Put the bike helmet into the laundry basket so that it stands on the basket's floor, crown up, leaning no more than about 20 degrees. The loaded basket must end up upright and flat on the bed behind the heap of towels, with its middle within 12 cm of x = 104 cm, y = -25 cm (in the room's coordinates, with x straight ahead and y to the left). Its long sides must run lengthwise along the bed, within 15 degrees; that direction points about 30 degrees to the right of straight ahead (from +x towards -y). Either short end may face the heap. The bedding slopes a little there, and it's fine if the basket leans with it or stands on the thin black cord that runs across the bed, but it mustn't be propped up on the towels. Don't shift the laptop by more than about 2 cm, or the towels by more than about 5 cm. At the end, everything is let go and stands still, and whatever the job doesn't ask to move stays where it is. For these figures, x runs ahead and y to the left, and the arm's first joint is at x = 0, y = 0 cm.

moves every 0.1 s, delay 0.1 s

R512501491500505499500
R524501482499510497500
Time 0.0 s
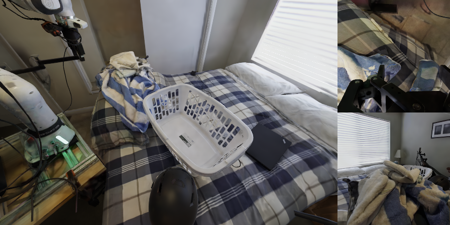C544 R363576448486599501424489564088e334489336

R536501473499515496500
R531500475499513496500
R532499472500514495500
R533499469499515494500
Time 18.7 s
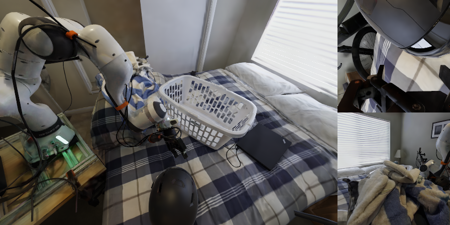C544 R521655325548561437457579544088e418526363

hold
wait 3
R503514499500500498500
R505529498499501497500
R505529498498501497500
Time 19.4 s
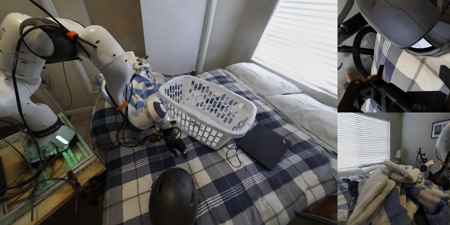C544 R521656325548561437458579544088e419527363

R507537498497501497500
R510541499497501495500
R511538497496501494500
R511535495495500494500
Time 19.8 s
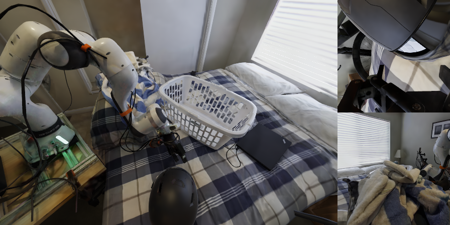C544 R522666324549557435461582543088e423535365

R510525492496500495500
R510516490496500496500
R510507487498500498500
R509502485
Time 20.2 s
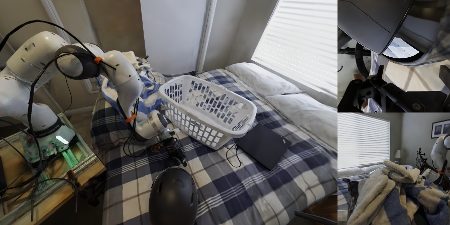C544 R524674321552552432465585539088e426544366

R508500484
R507501484
R506498487
R505494489
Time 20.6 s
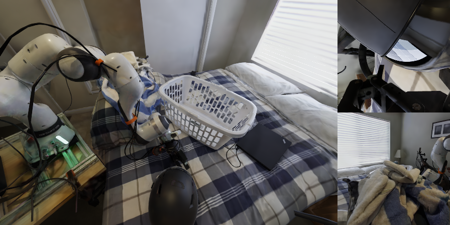C544 R526673318552550431467587537088e426545366

R505488490
R504483491
R501476492
R498470492502500503500
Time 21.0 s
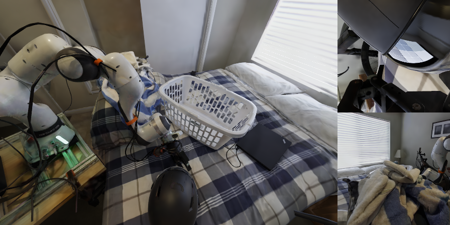C544 R528671315553549431468587537088e426545365

R494465491502502503500
R489462491502504504500
R483462489502507505493
R479463487503510505493
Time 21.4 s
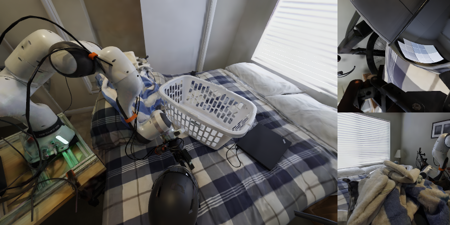C544 R531662314553548430470588538088e425540364

R476465484503514505495
R474467480503516505500
R471470478504519505489
R470474477505520505489
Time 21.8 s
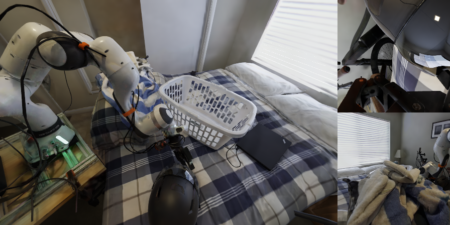C544 R529653310544550425475587543080e423534363

R468477476506522505476
R467480477508523504484
R473486484507517504485
R480492492505510504495
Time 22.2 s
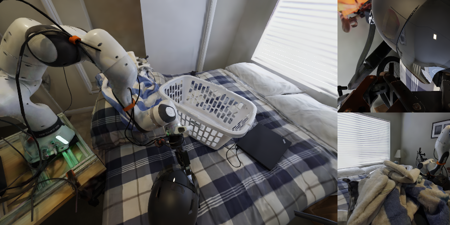C544 R523646303528553420485585551057e421530361

R485496497504505505500
R487497499503503505500
R488497499502502505500
R489496499502502504500
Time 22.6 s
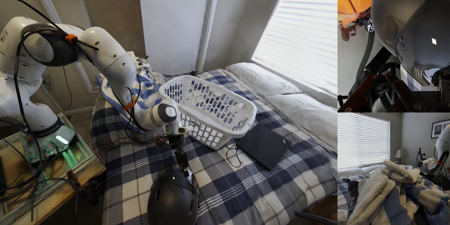C544 R521646302523555420488583554054e420529359

R490495499502501503500
R492496499502501502500
R494496500
R497498501
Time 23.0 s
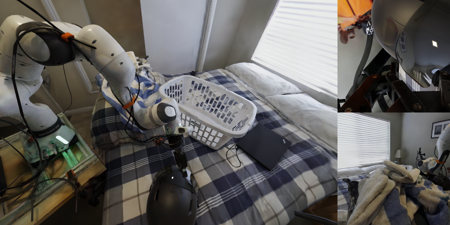C544 R519645302521557420486582555054e420527358

hold
R501501502
R502501502
R502501501
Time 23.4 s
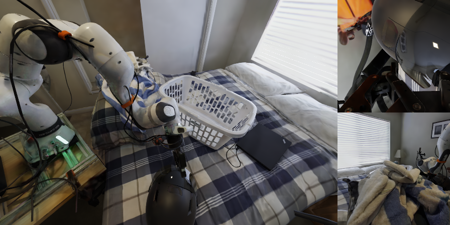C544 R518645302520558421486582556054e419526358

R502501501
R502500500
R502500500
R502500500
R502500500
R502500500
R502500500499500500460
R502500500499500500460
R502500500499500500460
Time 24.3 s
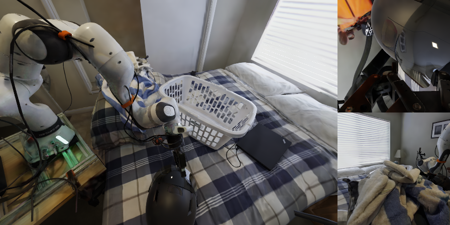C544 R518645302520558421485582556047e419526358

R502500499499500500460
R501501498500500500467
R501503499500500500471
R500504500501500500471
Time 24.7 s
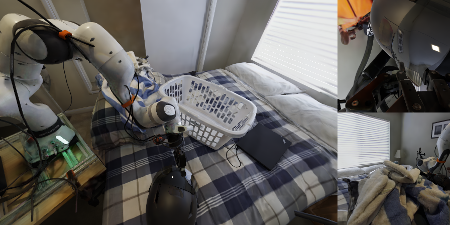C544 R519644302520557420486582555028e419526358

R500504500501500500471
R500504500
R500504500
R500504500
R500504500
R500497496
R500490492
R499481488500500500490
R498472486499500500490
R497462487498499500490
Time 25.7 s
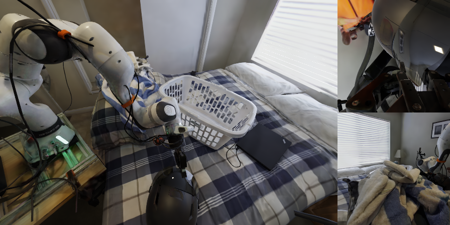C544 R519642300520556420486583555027e419526358

R496455490497499499474
R495447494497499499475
R494440499496499499477
R493431506495498499478
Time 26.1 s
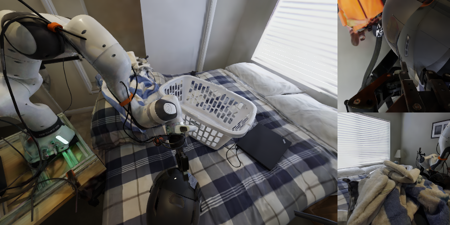C544 R520633294520554418488584553020e417522357

R492425511494498500481
R491421516494498500484
R490419519495499500488
R489418521496499500492
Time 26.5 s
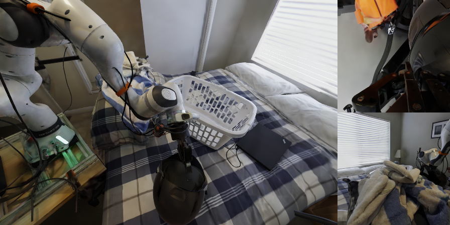C544 R522616296522550416489586549008e411515358

R488414519495500501492
R487432513496500502492
R486453508497500502492
R486472503497500502492
